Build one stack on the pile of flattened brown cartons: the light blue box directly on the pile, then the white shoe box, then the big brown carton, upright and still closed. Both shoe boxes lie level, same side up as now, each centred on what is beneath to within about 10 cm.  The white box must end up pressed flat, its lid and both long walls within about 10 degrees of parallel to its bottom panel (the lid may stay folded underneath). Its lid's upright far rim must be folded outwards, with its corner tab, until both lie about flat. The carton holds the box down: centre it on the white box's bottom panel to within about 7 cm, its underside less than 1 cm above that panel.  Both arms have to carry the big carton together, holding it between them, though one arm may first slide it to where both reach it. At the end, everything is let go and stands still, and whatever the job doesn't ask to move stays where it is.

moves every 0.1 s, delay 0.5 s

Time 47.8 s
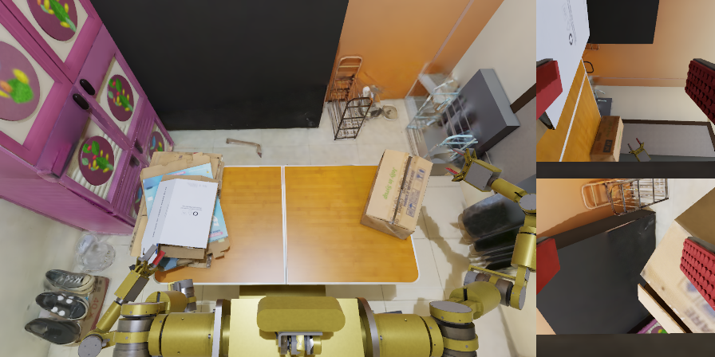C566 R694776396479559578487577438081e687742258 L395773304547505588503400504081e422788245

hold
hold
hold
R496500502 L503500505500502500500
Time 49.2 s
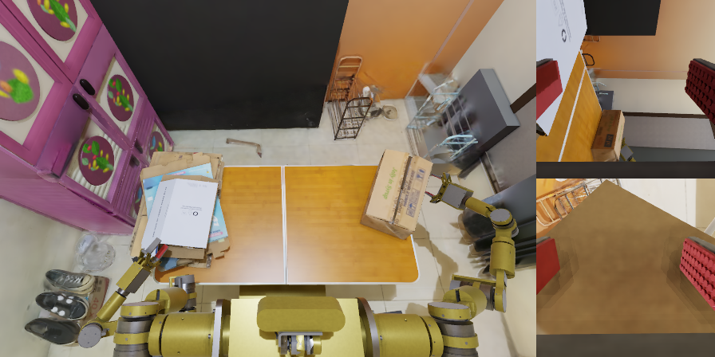C566 R689812388476567570472564429081e682752256 L398772311553507584504400505081e421787250

R487499505500496501500 L507499512500504501500
R487500505500495501500 L507498512500503501500
R486500505500495501500 L507498512500503500500
R486499505501496501500 L508498512500504500500
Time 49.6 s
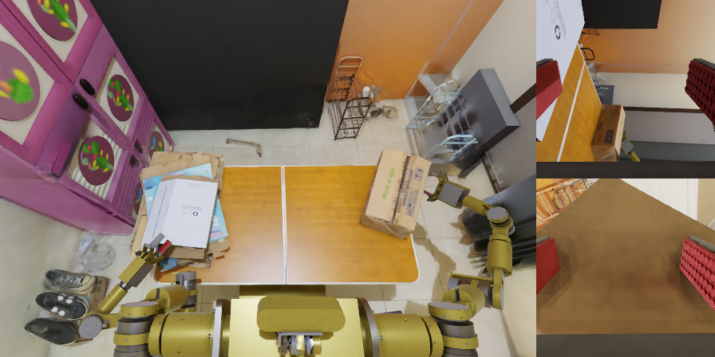C566 R685813390473567569475564428081e681753259 L401772316557507582504400506081e422786254

R489499503501496501500 L506499510500503500500
R490500502500496501500 L507499510500502501500
R488500502500496500500 L508499511500503501500
R487499502500496500500 L509499511500503501500
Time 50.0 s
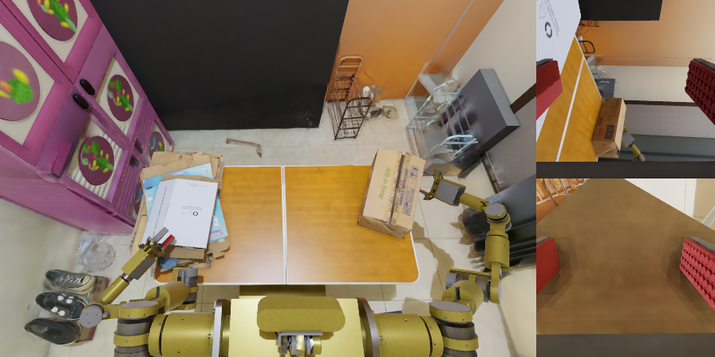C566 R680813392467567567479564426081e680752263 L404772321561508579505400506081e422785257

R487500501500496501500 L509499511500503501500
R487500501500496501500 L509499511500503501500e502495513
R487500501500496501500 L509499512500503501500e502495514
R487500501500496501500 L509498512500503500500
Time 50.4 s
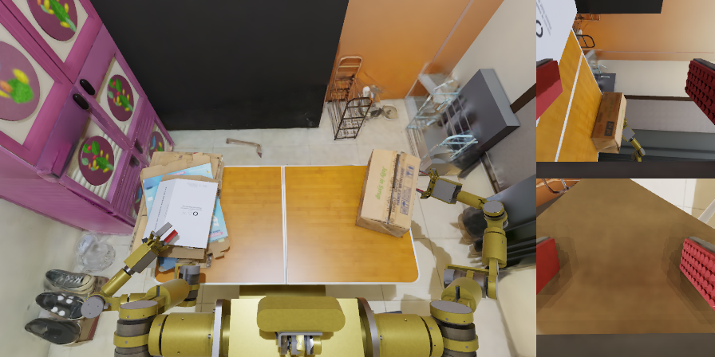C566 R676813393463566565482564425081e679752265 L407771325564508577506400506081e422784260

R491500501 L507499509500503500500
R491499501500497501500 L507500508500503501500
R488500500500496501500 L509500509500503502500
R487500501500497501500 L510500510500503502500
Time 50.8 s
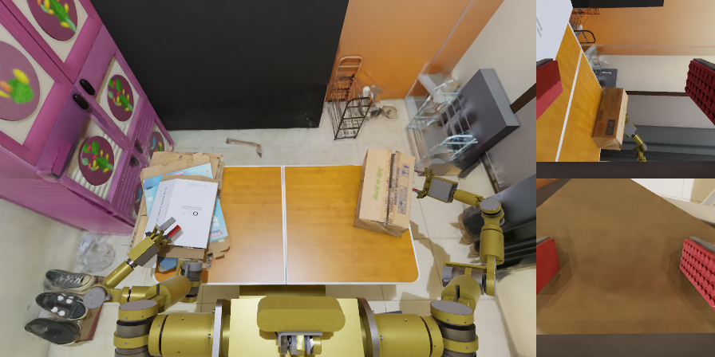C566 R669813393458566563487564424081e677751268 L410771330567510574508400506081e423783264

R488500501501497501500 L511500510
R488500500500496501500 L511499510500502501500
R487500500500496501500 L511500510501503502500e505494511
R487499501500497500500 L510500510501503502500e504494511
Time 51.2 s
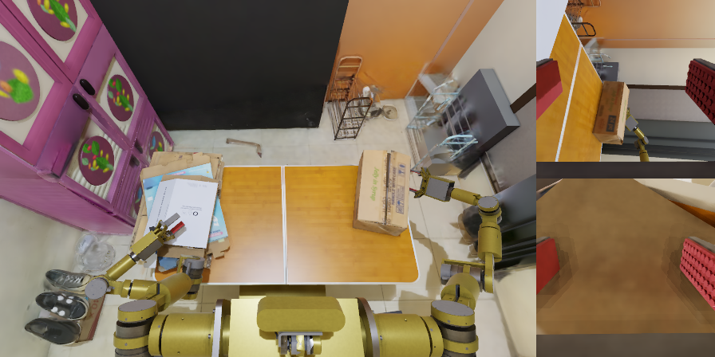C566 R666813393455565561489564424081e677751270 L413771333570511571509401506081e424782266

R490500501500498500500 L508499508
R491500500500498501500 L508500507500502501500
R490500500500497501500 L510500508500503502500
R489500500500497501500 L512500509500503502500
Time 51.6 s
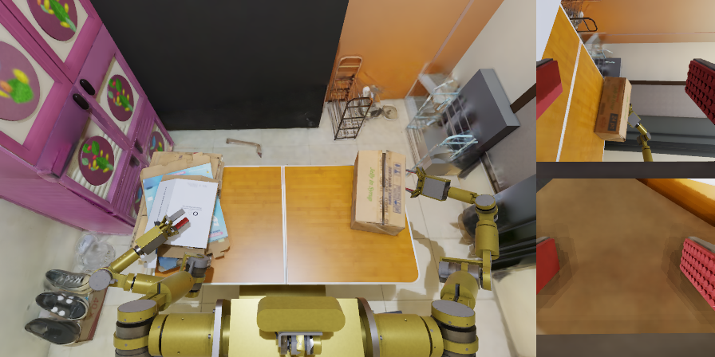C566 R660813394450564558493564424081e675751272 L418771338572512569512401505081e426780269

R488500500500497501500 L512501509500502502500
R488500500 L512501509501502502500
R488500500500497501500 L512501508501503502500
R488500500500497501500 L511501508500503502500e507494508
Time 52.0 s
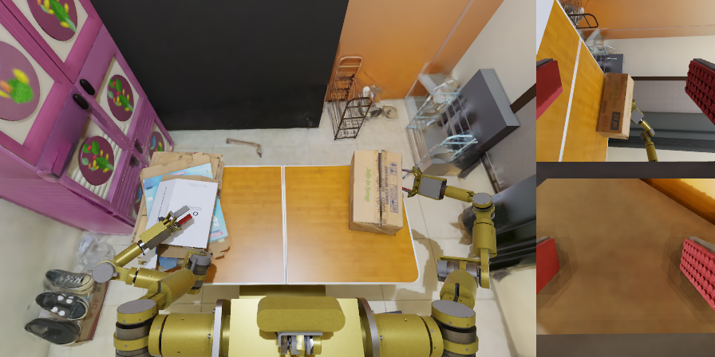C566 R656813394448564556495564423081e674751274 L422771341574514566514401505081e428779272

R491500500500498501500 L509500507e507494508
R491500500500498500500 L510499507501501502500
R489500500500498500500 L511501508501502502500
R488500499500497501500 L512501508500503502500
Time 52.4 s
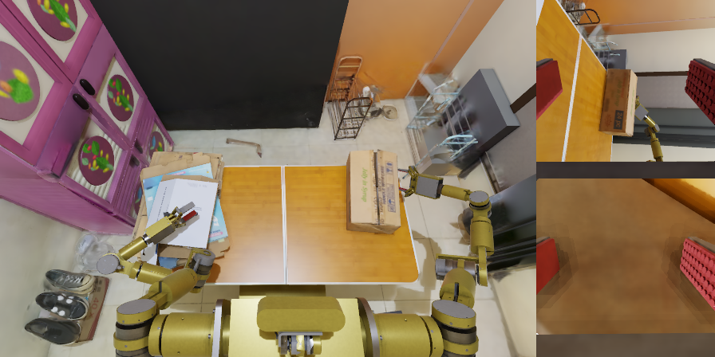C566 R651813394445563555497564423081e673751275 L426772345576515564517401504081e430777273

R488500499 L512501508500502502500
R489500501500498501500 L512500508501502502500
R488500500500497501500 L512501508501502502500
R488501499 L512501509500502503500
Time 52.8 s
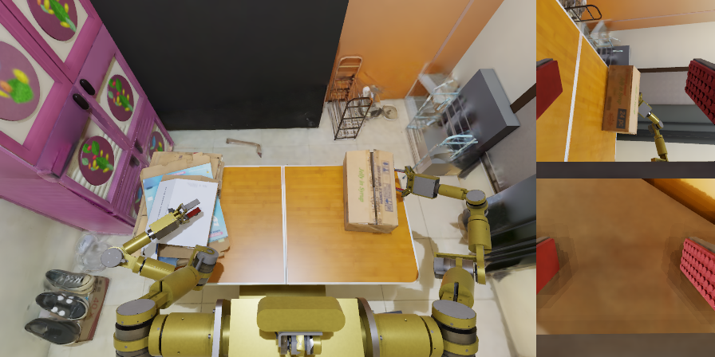C566 R646813394442562553499564423081e672751277 L431772348577517561520402503081e433776275

R490500500500498501500 L510501507500502502500
R490500500 L510500506500502501500
R488500500500498501500 L511501507500502501500
R487500499500497501500 L512501508500502502500e501503496
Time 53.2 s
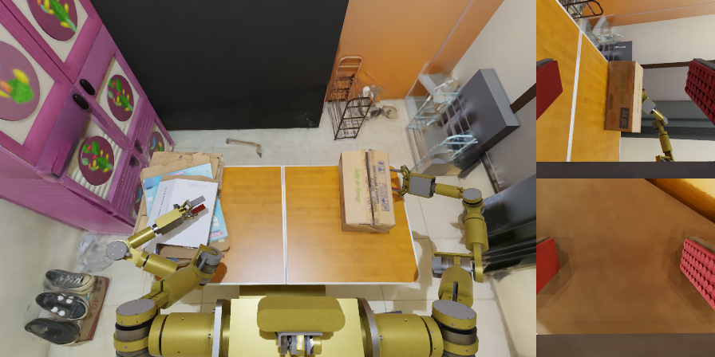C566 R642813394440562551501564423081e671751278 L435773351578519559523403502081e434775276

R487500499 L513502507e501504494
R487500500500498501500 L513503506499502502500
R487501499 L513502506
R488500499500498501500 L512501507500502501500
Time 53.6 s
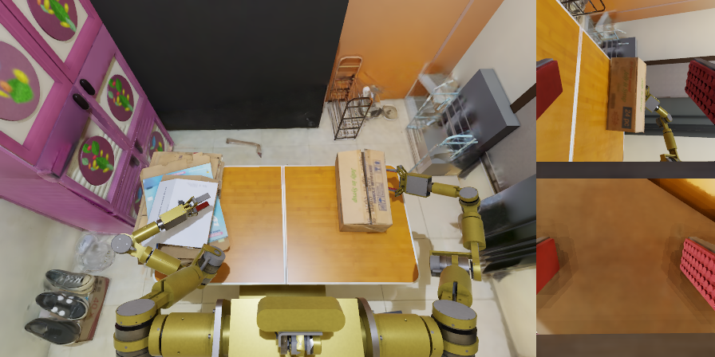C566 R638812394438561549503564423082e670752279 L439773354579521557525403501081e436774276

R492500499 L508501505e496505495
R491500500500498500500 L509501504499501501500e496507492
R488500500 L512504503497501501500
R487500500500498501500 L513503505
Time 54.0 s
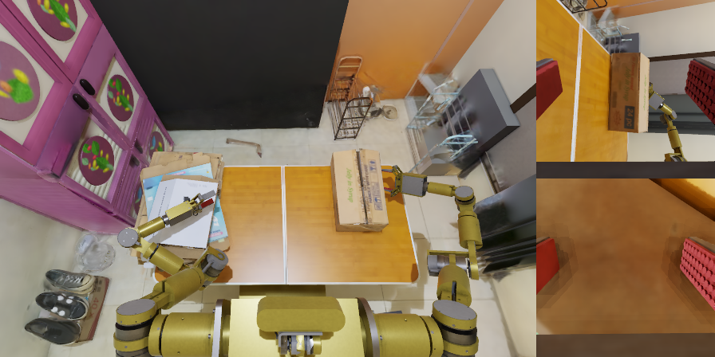C566 R632813393436560547504564423082e668752280 L444774358580524555528404501081e437775275

R486500499 L513503505498500500500
R486500499500498501500 L513503505498500500500e497507491
R486500499 L514502505498501499500e492510488
R489500500500498501500 L512505502
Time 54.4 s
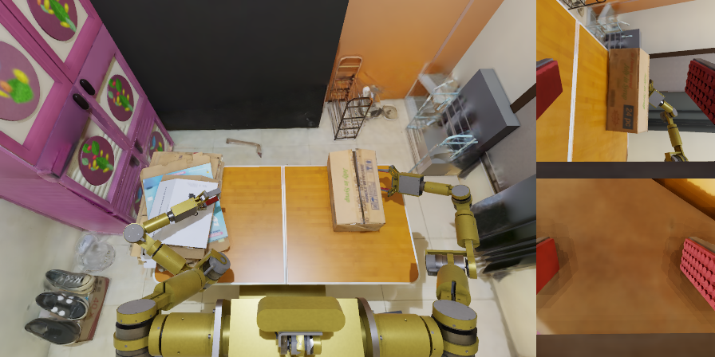C566 R628812393434560545506564424082e667753281 L449774360581525553529404501081e438775274

R488500499 L511504503497500500500
R486500499499499501500 L513504503496499499500
R485500499500498501500 L515503503496499498500e493510487
R485500499500498501500 L514503503496499498500e487513484
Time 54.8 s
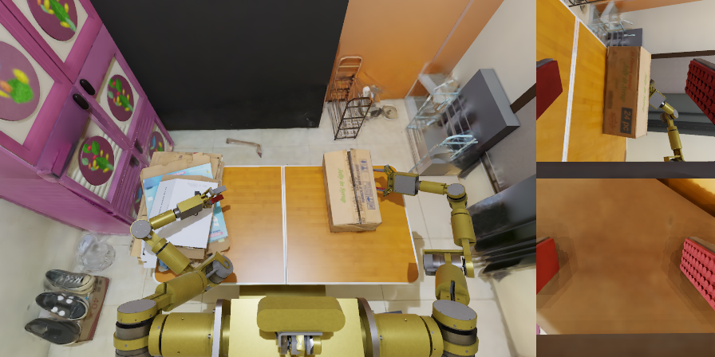C566 R622812393432559544507564424082e665754282 L455775363581527553529404504081e439776272

R485500499500498501500 L513507500496500500500
R485500499 L513505502496500499500
R489500500500499501500 L511503502497500498500e491507491
R489500499 L511503501497499498500e487510487
